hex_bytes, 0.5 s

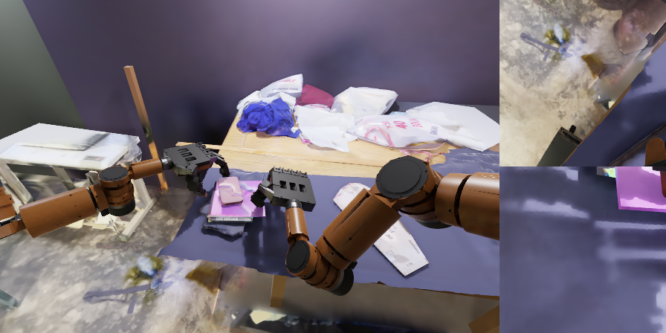R 57 551 549, -42 90 14, -61 -16 -77, 61, tips -97 -73 150, -111 -133 151, -89 -154 147, -37 -90 43, -19 -109 35. L -160 550 616, 10 99 -14, 27 11 96, 101, tips -95 63 158, -139 167 148, -117 189 142, -37 90 43, -18 109 35. Base. Camera 601, 0 60 80, 100 0 0

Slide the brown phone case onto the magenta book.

7FA7FC7C380080080098E8008008008008008008008008008008008008008008008358548078078117FF55C800800800800800800800800800800800800800800800800800800
